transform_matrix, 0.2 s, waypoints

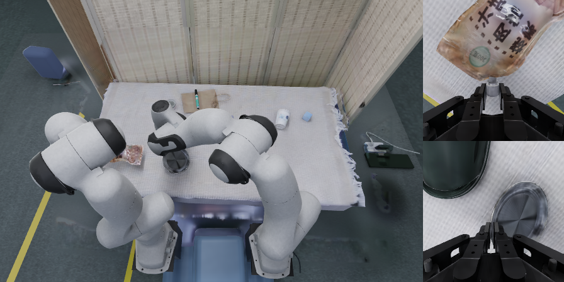R 408 226 86, -2 3 -100, -84 -55 0, 4. L 326 546 91, 0 0 -100, -78 -63 0, 18. Camera -175 -8 1212, 48 2 -88, 3 -100 -1
right matrix: 0.546 -0.838 -0.021 0.408 -0.837 -0.546 0.031 0.226 -0.038 0.001 -0.999 0.086; gripper: 0.004
left matrix: 0.626 -0.779 0.005 0.326 -0.779 -0.626 -0.003 0.546 0.006 -0.002 -1.000 0.091; gripper: 0.018

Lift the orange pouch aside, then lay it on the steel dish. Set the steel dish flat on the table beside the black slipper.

right matrix: 0.537 -0.844 0.000 0.428 -0.844 -0.537 0.000 0.230 0.000 0.000 -1.000 0.047; gripper: 0.000
left matrix: 0.626 -0.780 0.006 0.327 -0.780 -0.626 -0.004 0.545 0.007 -0.002 -1.000 0.091; gripper: 0.000
